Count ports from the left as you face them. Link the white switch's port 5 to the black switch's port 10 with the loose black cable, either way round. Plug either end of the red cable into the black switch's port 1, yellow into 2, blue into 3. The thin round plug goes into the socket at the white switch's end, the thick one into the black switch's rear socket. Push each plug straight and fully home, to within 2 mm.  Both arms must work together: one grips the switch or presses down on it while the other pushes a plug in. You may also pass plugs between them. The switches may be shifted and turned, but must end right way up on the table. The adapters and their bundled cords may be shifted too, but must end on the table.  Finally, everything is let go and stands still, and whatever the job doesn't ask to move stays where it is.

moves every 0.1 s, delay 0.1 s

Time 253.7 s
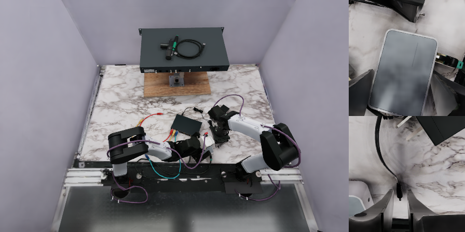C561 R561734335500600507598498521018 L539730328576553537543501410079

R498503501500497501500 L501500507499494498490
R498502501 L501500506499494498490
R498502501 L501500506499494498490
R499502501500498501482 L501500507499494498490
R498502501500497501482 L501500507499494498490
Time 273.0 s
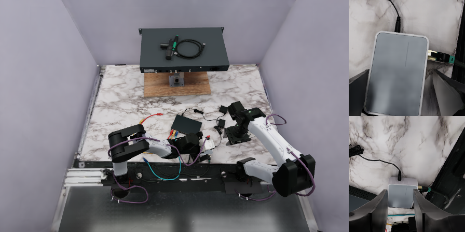C561 R569712331510600503520501402035 L540731326582554521520507402088

R499501499 L502497502
R498501499 L502497502
R499501499 L502497503
L502497503
L502497502
L502497501
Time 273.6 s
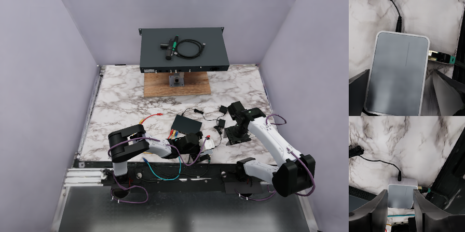C561 R569712331510599503520501402035 L540731326582554522521507403088

L502497500
L502497500
L502497500
L502498500
L502498499
L502498499
L501485500
L500472502
L496462500
L495453499
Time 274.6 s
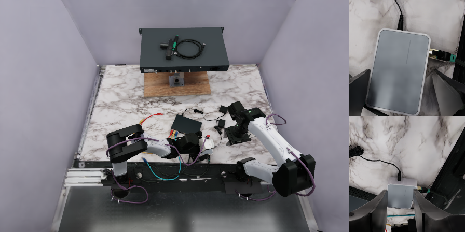C561 R569712330510599503520501402035 L538729327580555522522508403088

L492452498500501498500
L489455497
L484460495
L480463493
L486474495
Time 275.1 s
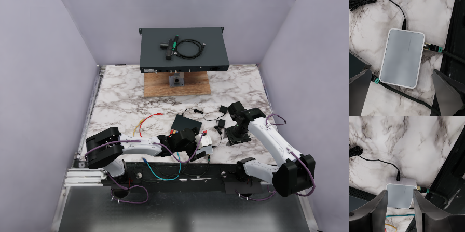C561 R569712330510600502520500402035 L532714325581554523522508403088

L492485497
L497498499
L499503499
hold
L503499500
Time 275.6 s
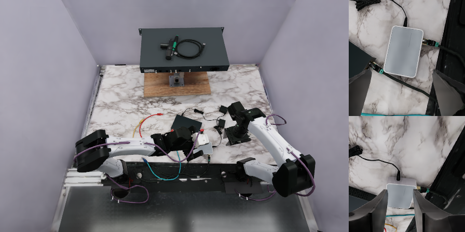C561 R569712330509600502520500402035 L529709324581554523523508403088

L503498500
L503498500
L504498499
L504498499
L503498500
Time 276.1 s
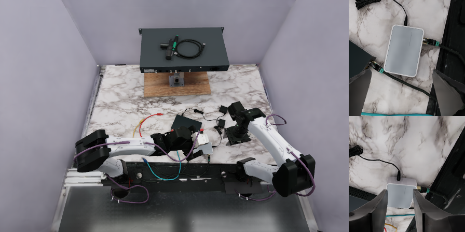C561 R569712330509600502520500402035 L529710324581554523523507403088

L503498500
L503497501
L503497501
L502497501
hold
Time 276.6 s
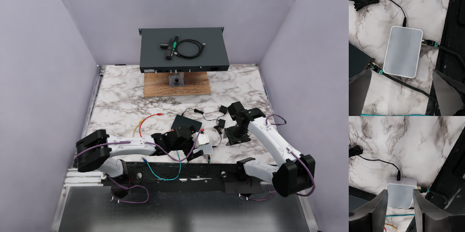C561 R569712330509600502520501402035 L529709324581554522522507403088

hold
hold
hold
hold
hold
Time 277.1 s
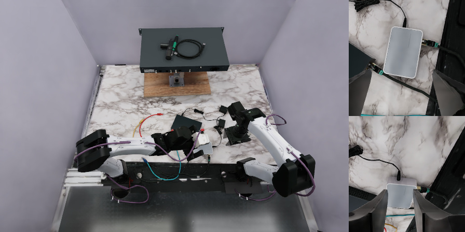C561 R569712330509600502520501402035 L529709324581554522522507403088

hold
hold
hold
hold
hold
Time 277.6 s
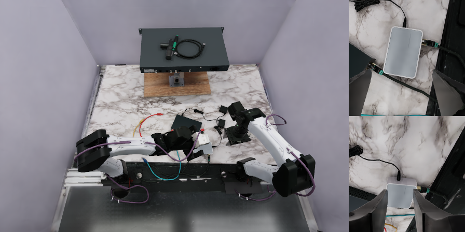C561 R569712330509600502520501402035 L529709324581554522522507403088

hold
hold
hold
hold
hold
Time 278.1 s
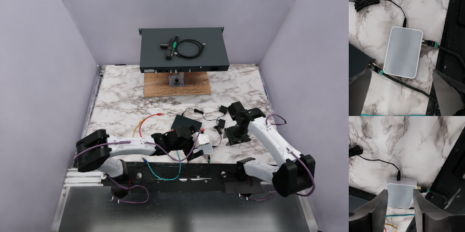C561 R569712330509600502520501402035 L529709324581554522522507403088

done
